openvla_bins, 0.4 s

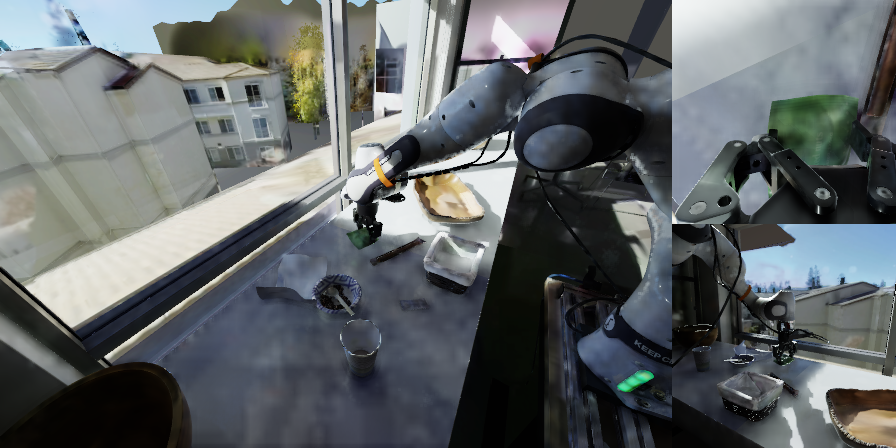R 113 50 914, 4 82 56, 52 47 -71, 67. Camera 615, -6 -83 -56

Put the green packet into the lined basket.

162 114 95 131 162 150 77
